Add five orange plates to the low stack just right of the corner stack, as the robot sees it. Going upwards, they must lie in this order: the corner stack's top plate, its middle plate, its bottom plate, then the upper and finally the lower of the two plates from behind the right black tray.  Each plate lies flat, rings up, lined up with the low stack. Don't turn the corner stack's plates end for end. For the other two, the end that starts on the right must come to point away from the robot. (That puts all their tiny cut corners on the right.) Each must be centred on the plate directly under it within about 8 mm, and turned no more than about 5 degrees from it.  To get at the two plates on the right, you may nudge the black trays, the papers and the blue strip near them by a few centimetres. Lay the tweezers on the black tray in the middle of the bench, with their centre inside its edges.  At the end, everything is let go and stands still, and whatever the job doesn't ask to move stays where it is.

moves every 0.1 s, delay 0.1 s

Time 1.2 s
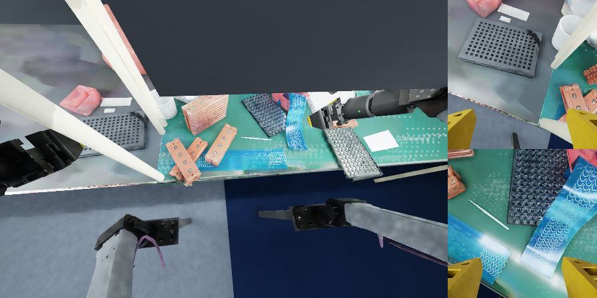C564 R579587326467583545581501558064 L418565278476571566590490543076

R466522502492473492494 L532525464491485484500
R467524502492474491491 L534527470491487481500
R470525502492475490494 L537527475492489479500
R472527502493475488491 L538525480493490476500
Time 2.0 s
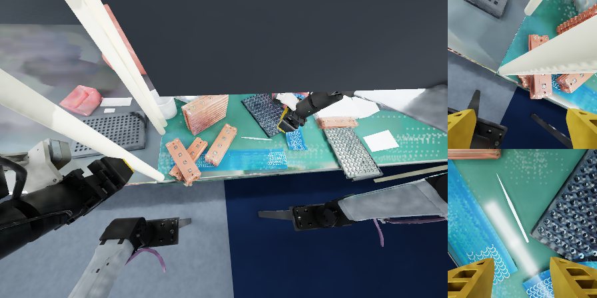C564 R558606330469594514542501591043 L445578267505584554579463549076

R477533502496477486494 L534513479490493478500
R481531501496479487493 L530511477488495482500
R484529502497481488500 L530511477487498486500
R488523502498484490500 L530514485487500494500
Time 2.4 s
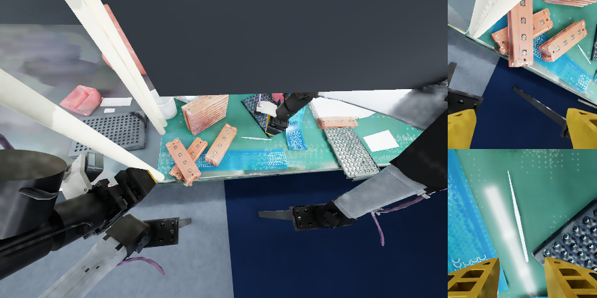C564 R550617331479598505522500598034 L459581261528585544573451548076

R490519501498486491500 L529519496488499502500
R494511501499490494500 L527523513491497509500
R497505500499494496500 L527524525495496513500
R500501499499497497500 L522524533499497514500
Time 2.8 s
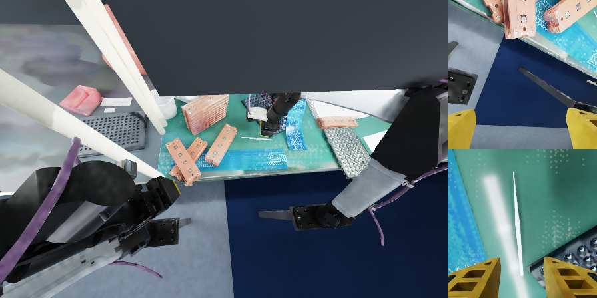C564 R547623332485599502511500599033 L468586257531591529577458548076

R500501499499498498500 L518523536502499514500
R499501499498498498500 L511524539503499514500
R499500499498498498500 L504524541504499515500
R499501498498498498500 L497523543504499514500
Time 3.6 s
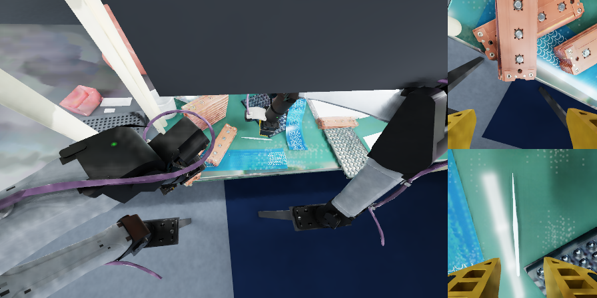C564 R546623333486599502508499600033 L476602278503597524581484556076

R501501498 L483517540503501512500
L485511529502502510500
L486509526502502509500
L487506524502502508500
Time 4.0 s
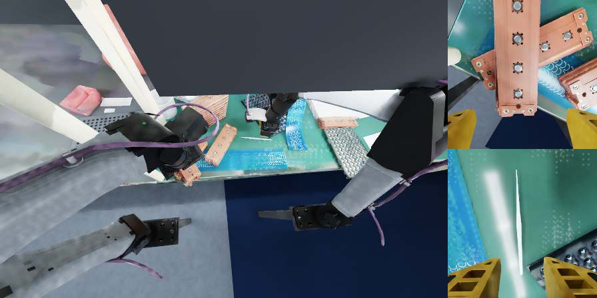C564 R547623332487599500507501600033 L472610290492597523581493558076

L486506524502501508500
L488505522502501507500
L491500517503502506500
L492498515503502505500
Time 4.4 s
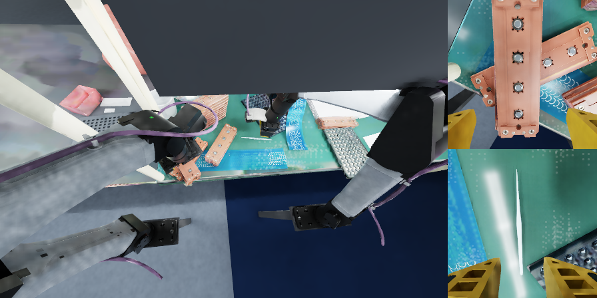C564 R547623332487599500507501600033 L469613294488597522581496558076

L492498514502501505500
L490500514501501506500
L490500514501500506500
L491499514502501506500
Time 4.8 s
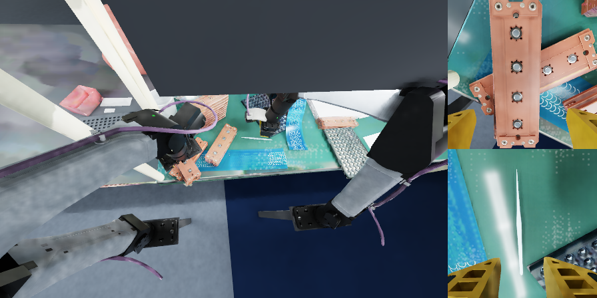C564 R547623332487599500507501600033 L468615297486597522581498558076

L492497515502501505500
L493496513502501505500
L494495511502500504500
L494495509502501504500
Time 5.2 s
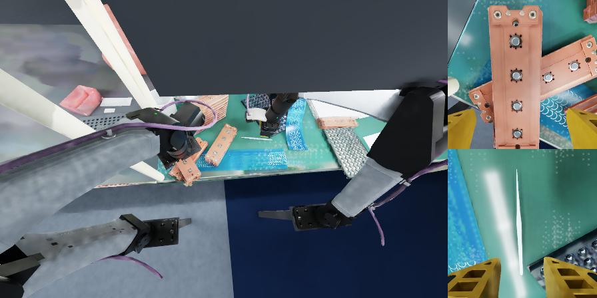C564 R547623332487599500507501600033 L467616299485596522581499558076

L494494508502500504500
L494494507502500504500
L494495506501500504500
L495496505501500504500
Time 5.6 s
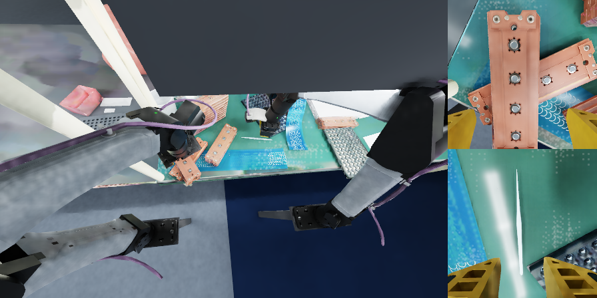C564 R547623332487599500507501600033 L467616300485596523581499558076

L496498502
L497499500
L498500498
L499500498
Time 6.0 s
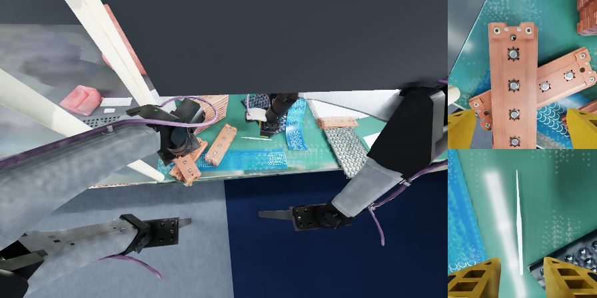C564 R547623332487599500507501600033 L466615302482595525581500558076

L499500497
L500500497
L500500498
hold
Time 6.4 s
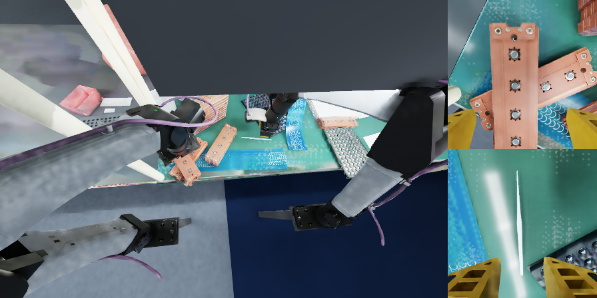C564 R547623331487599500507501600033 L466615302482595525581500558076

hold
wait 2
R500510499501499500500 L499507497498500498500
R499520497 L497513494497500497500
R499530497 L497519493497500497500
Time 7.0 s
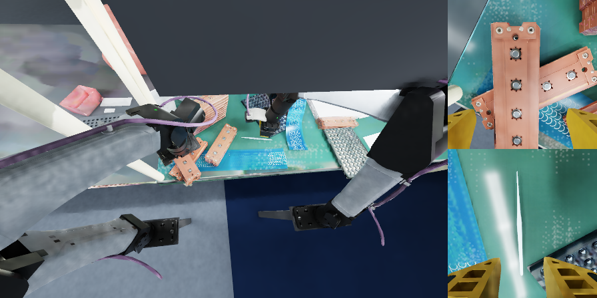C564 R547623332487599500507501600033 L465615302481595525581501558076

R499536495500498499500 L498524492497501497500
R499529497 L501521493498501497500
R498526498 L503519497499501497500
R498523499 L503519499499501496500
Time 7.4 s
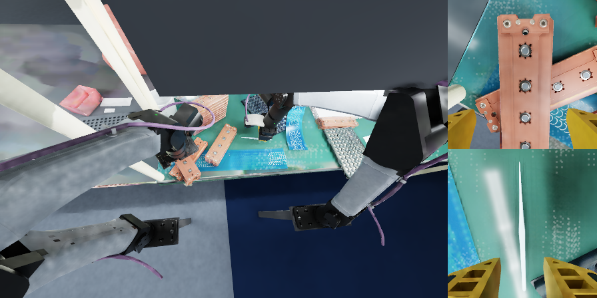C564 R547631331487599499507502600033 L464618300481596522581503558076

R498523498 L503520498499501497500
R499522496 L502521497499501497500
R500520495 L503520497499500497500
R500517495 L503519497500500497500
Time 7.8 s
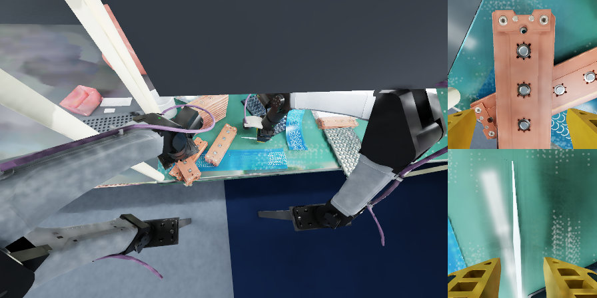C564 R547635332487599501507500600033 L464622300481596522581503558076

R500515495 L503517497500500497500
R500513495 L503517497500500497500
R500511494 L503517497499500497500
R501510494 L503516497499500497500
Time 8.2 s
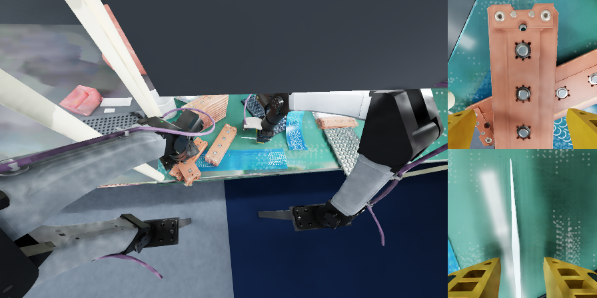C564 R547637332486599501507500600033 L464625300481596522582503558076

R501510493 L502514496499500497500
R501509494 L502511496499500497500
R501505497 L502510496499500497500
R501504497 L502509495499500497500
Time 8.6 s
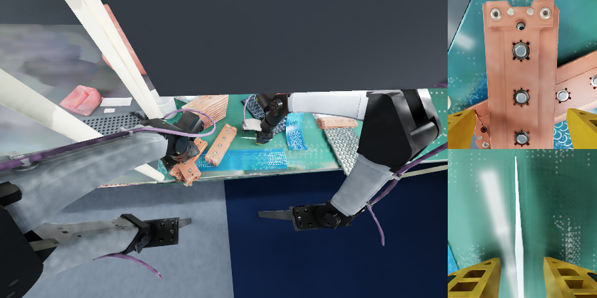C564 R547638331487599501507500600033 L464626301481596522582503558076

R501504497 L502509495499500497500
R501504497 L501508496
R501504497 L501504499
R501504497
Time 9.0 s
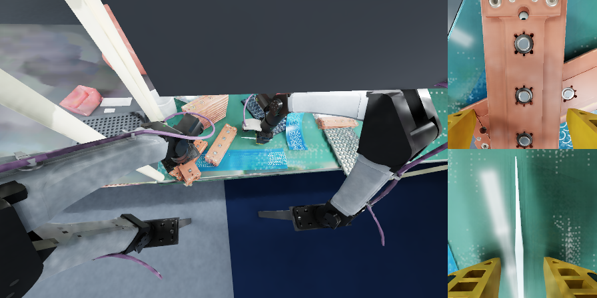C564 R547638331487599501506500600032 L464628299483596521582502558076

R501504497
R501504497
R501504497
R501504497
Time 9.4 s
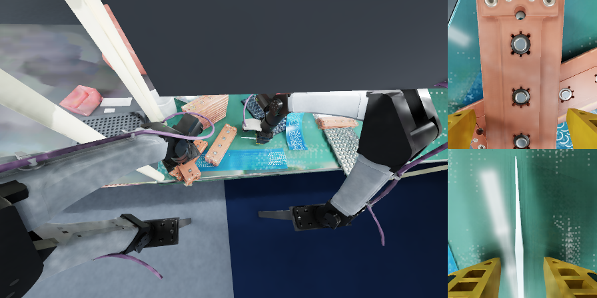C564 R547638331487599501506500600032 L465628300484596522581501558076

R501504497
R501503497
R501502497
R501501497499500499467 L500500499500500501460
R501502497499500499467 L500500499500500501460
R502502496498500499488 L499500499500500501460
R502501497 L499499499500500501460
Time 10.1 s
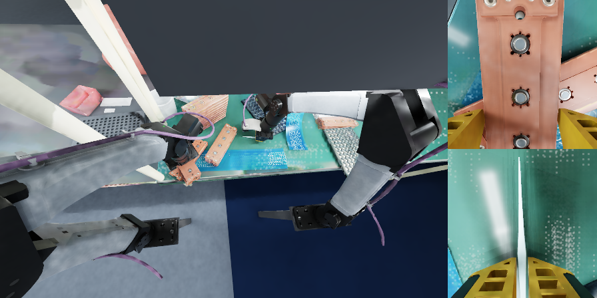C564 R546638331486599501506499600005 L465629300484596522582500558060

R502501497499500499495 L500499499500500500460
R502501497499500499495 L500499499
R505491497 L499488501
R507481497 L499477502
R512473505499506499495 L501462504500502501490
R517465513499511499495 L505448507501504500490
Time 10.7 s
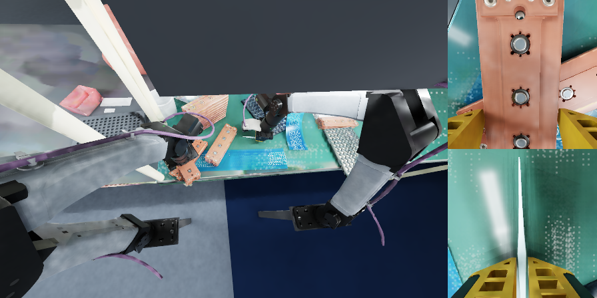C564 R546638331487599501506500600005 L464628299483597520582502558060

R519463527501518500495 L518452508503512499490
R521466541503525501495 L528462504504519498490
R522475544502528500495 L535476497502524499490
R522484543500529499496 L539481496501526499490
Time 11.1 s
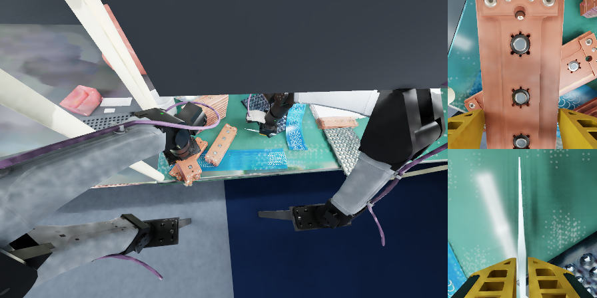C564 R550631338486599503519500598005 L469619300485596521587503549060

R521493540499530499495 L541481501502527497490
R521495540499530498495 L542482506503527496490
R521494542500530498496 L541486513503527496490
R520494543501530498496 L541489519502527497490
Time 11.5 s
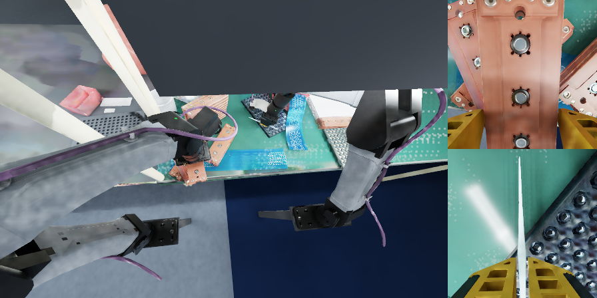C564 R554632350487599504543502590005 L479617298490597524597504524060

R518498535501525498496 L540490528502528497490
R516502526501520498496 L542490535503529495490
R514505516500514498496 L542489539504530494490
R511506512501510499496 L543489540504530493490
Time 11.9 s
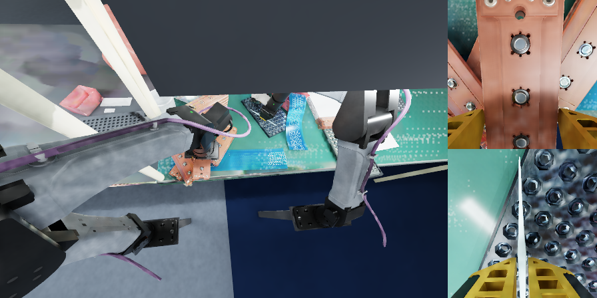C564 R556635359488599506560502580005 L487618302495597522600506498060

R510499512502508499496 L534488531505522494490
R510499512503507499496 L531488530505520494490
R510499511503506499496 L528488528504518494490
R510499511503505499496 L529488530504518494490
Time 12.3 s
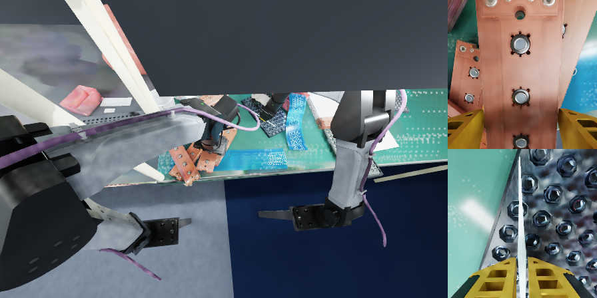C564 R556636359488599505563503578005 L495618309501598522597505475060

R510499510502505498496 L527489528504516494490
R511499510502505498496 L523490525504514494490
R510499510502504499496 L522490522504512494490
R510499509502504499496 L520489521504510494490
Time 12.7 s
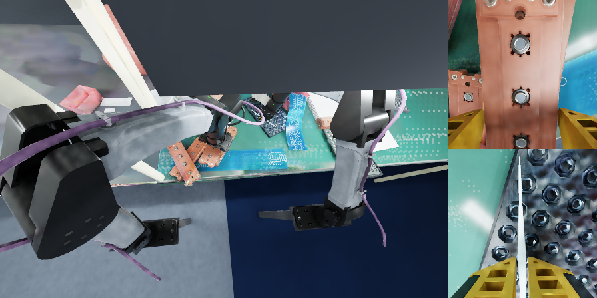C564 R556636359488599505564503577005 L499619313503598521593505463060

R508499508502503498496 L519488520504507493490
R505499506502501498496 L517490518504505493490
R501499503 L515493517504504493490
R500499502 L515496516504503494490
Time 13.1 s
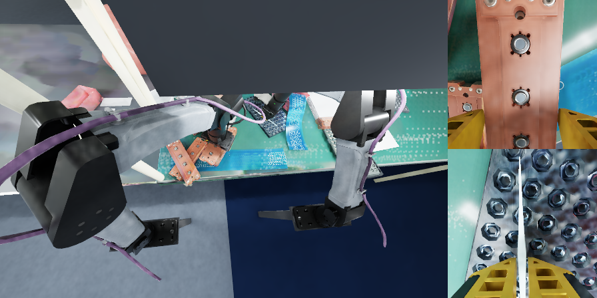C564 R559636361489599506567502574005 L500620315505598520590505456060

L515495516504503493490
L514494516504502493490
R498499501 L514492515504502493490
R498499501 L513491514504501494490
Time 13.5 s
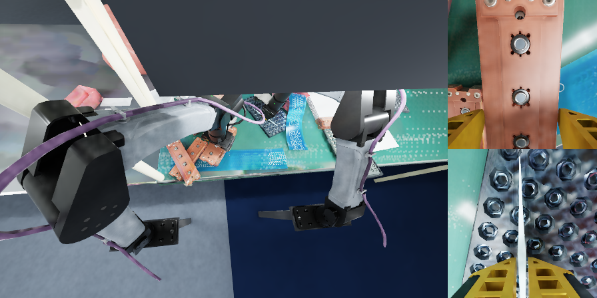C564 R559636361490599507567501574005 L501621316506598520589504454060

R498499500 L513491514504501494490
R497499500 L513491514504501494490
R497499500 L512491513504501494490
R498499500 L509491511504500495490
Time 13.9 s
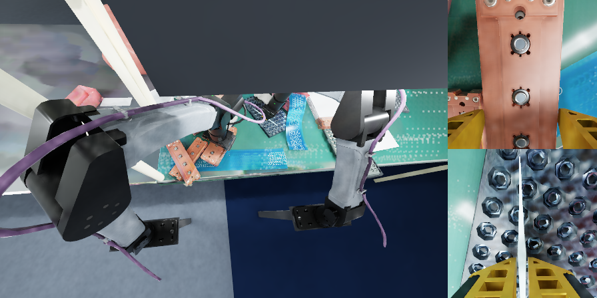C564 R559636361491599507567501574005 L502620317508597521588503453060

R498499500 L506494506503500497490
R498499500 L503497502
R498499500 L501498500
R498499500
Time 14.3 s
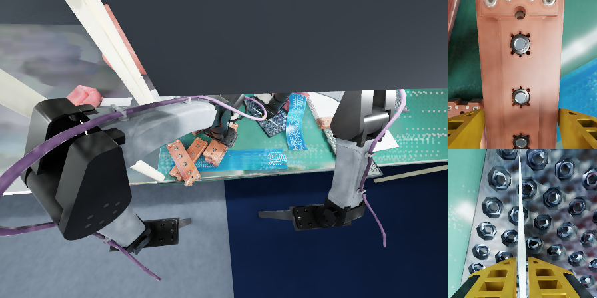C564 R559636361491599507567501574005 L504619319511597523588501453060

R498499500
R498499500
R498499500
R498499500
hold
L501502501
L502505502500499500490
L502508502
L501511501
L500513500
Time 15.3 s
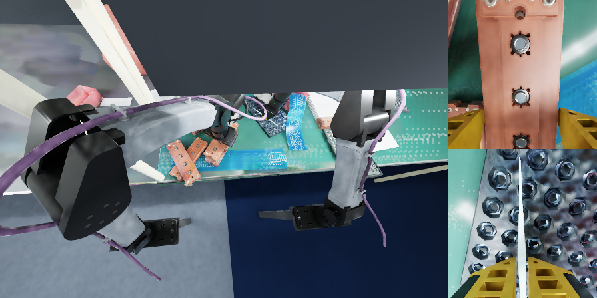C564 R559636361491599507567501575005 L505619320512596524588501453060

L499516499
L498519497498499502490
L497519496497499502490
L496520494497499502490
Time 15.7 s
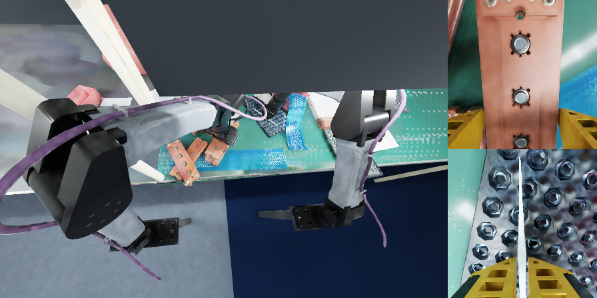C564 R559636361491599507567501575005 L506619321513596526588501453060

L495519493496499503490
L494519492496499503490
L494518492496499503490
L494517492496499503490
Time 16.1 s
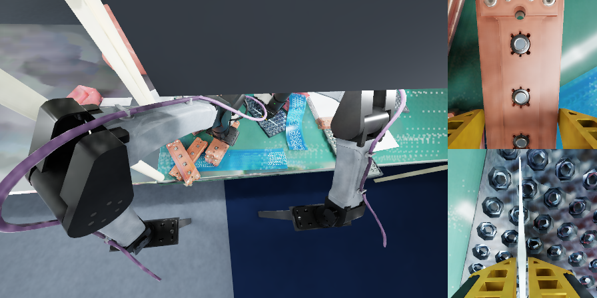C564 R559636361491599507567501575005 L506619322514595527588500453060

L494518492496499503490
L494518492496499503490
L494516493496499503490
L496510495497499502490
L499503498
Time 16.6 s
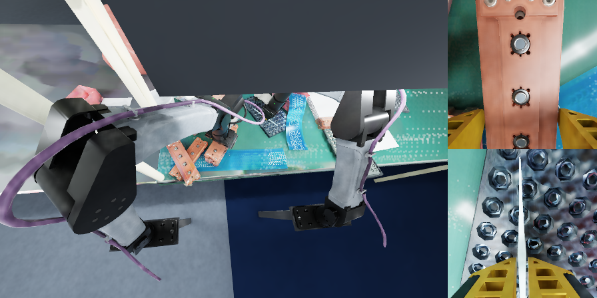C564 R559636361491599507567501575005 L505623320512596524588501453060

hold
hold
R500500500500500500520 L499499500500500500522
R500500500500500500520 L499499500500500500522
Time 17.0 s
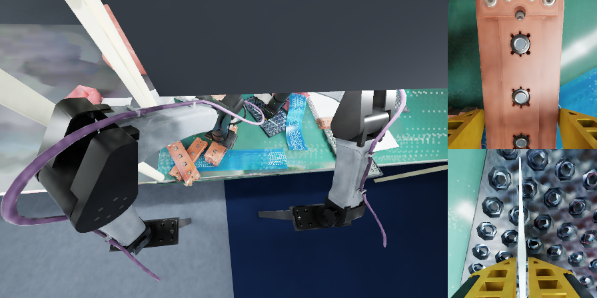C564 R559636361491599507567501575007 L505624320511597524589501454061

R500500500500500500515 L499499500500500500520
R501500497
R501500496
R501501496
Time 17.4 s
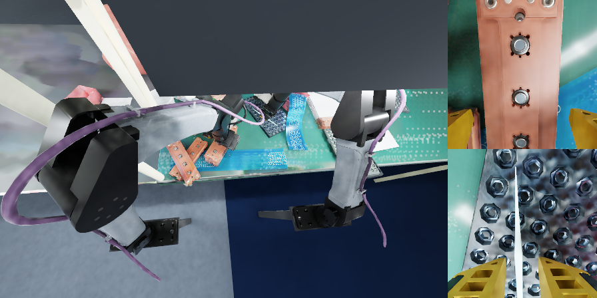C564 R559635362490599509567500575023 L505624320511596524589501454081

R501489496 L499488499
R501477497 L499477499
R502460497499501500500 L497461498500499500500
R504448494498502500500 L497447499501497500500
R511445490497507500500 L487452494502489499500
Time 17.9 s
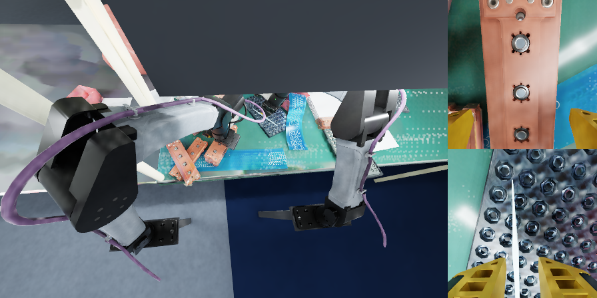C564 R558630364490599511567499575023 L505621320510597523589501454081

R517444488497511500500 L476464488502482499500
R526447485497517500505 L467478482501476500500
R532446485498521500505 L460490480499473502500
R536449487500525500505 L458496482499471503500
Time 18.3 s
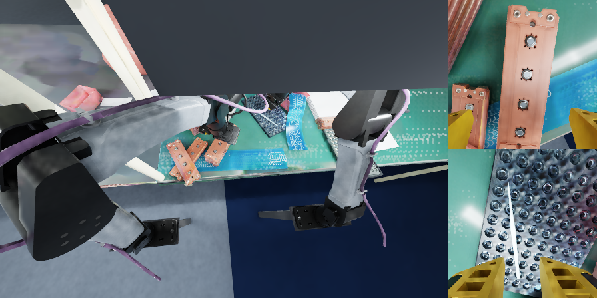C564 R561618364490599510572500569027 L501611317511596526595498467081

R538453488501528501500 L459496484500470503500
R538463488501529501505 L459494484501470502500
R539471488501530501500 L459494484502470502500
R539481487500531500505 L456497483502470502500
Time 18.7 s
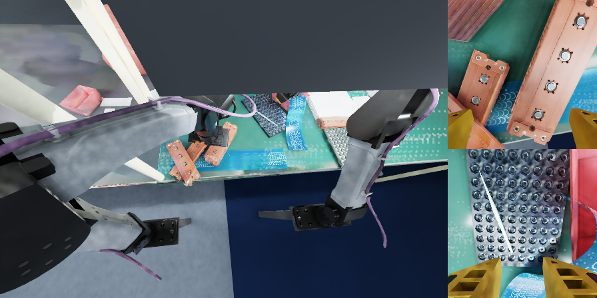C564 R572608364492599513587501550032 L491612312503596527600499494081

R538488486500531500500 L455501482502470503500
R538490488501531500505 L454504481502470503495
R538489491502531500500 L454506482502470503495
R538486495504531499505 L455506483503470503500
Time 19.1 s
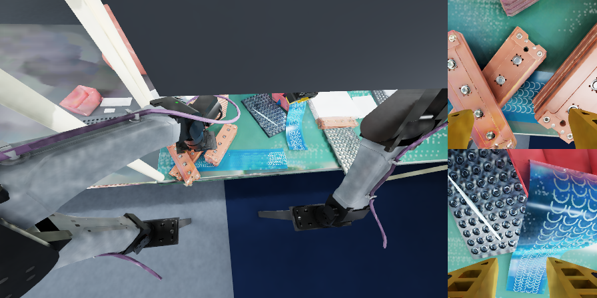C564 R583608361496599511597502524038 L480615306495597526598500522078

R538485497506531499500 L456506484504471503500
R537486496506531499505 L462504488504475503500
R537487495505531499500 L468502491504479502500
R538487496505531498505 L479498497504486502500
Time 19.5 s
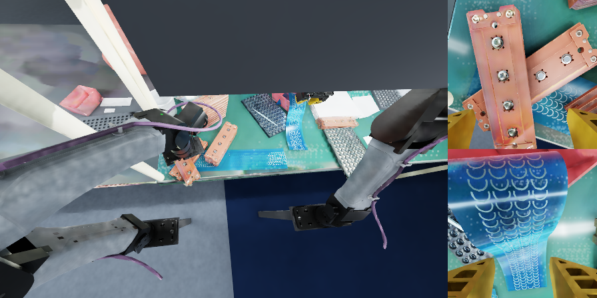C564 R594607360500599513600501496044 L468619301487597522589502546077

R538487495505531498500 L486496499504492502500
R538488494505531498505 L491495501504495502500
R538487493505531498500 L492495500503497502500
R539487493505531497505 L492495500503498503500
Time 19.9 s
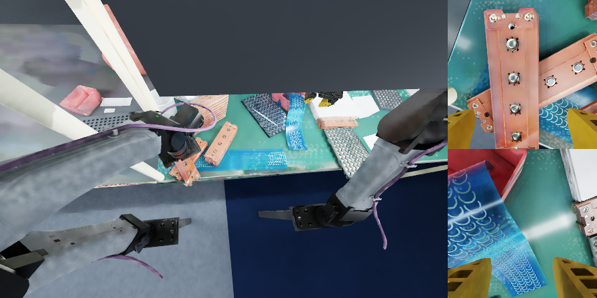C564 R605608360505599513595500468049 L466619300485596523585500553077

R539487493505531497500 L492495499503498503500
R539487493505531497506 L493495499502498503500
R539487494505531497500 L495497499
R539487494505531496505 L496499499
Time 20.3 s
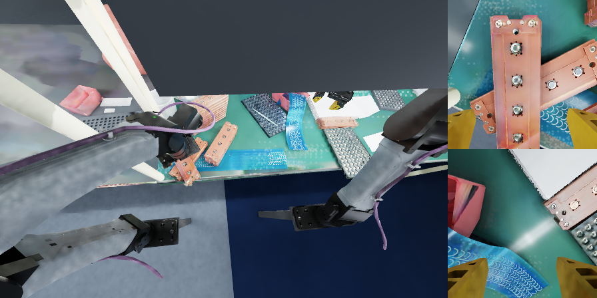C564 R616607359510599512582499443056 L465618300484595525584500555077

R539487495504531496500 L498500499
R539490496504531496505
R539496496502531496500
R539509492499531497505
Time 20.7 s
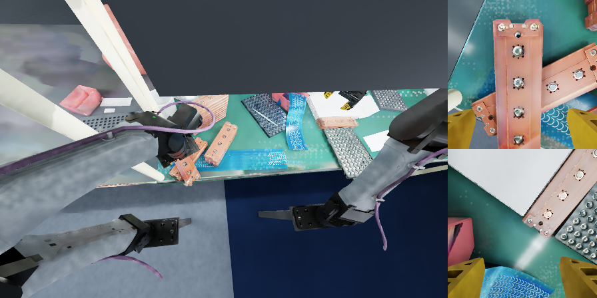C564 R625604359515598515566501425061 L464618301483595526583500555077

R538518490497531498500
R537524488497531498505
R535523489497529498500
R528518492498523497500
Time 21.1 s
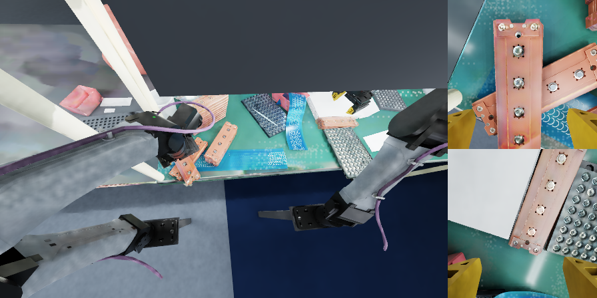C564 R636608358519598511543501410067 L464618301483595526583500555077

R524516495499519497500
R521513496500517497500
R520512497500515497500
R519511498500514497500
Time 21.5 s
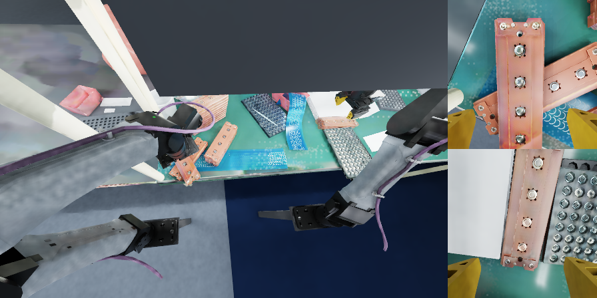C564 R643614356521598504524499403068 L464618300482595525583501555077

R518510498500512497500
R516509498500510497500
R515508498500509497500
R515508498500509497500
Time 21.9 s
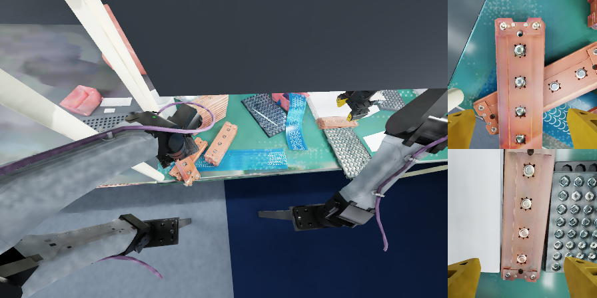C564 R646616356521598503515499401068 L464618300482595525583501555077

R515509498499509497500
R513507498499508497500
R511505498499506497500
R509503497499505497500
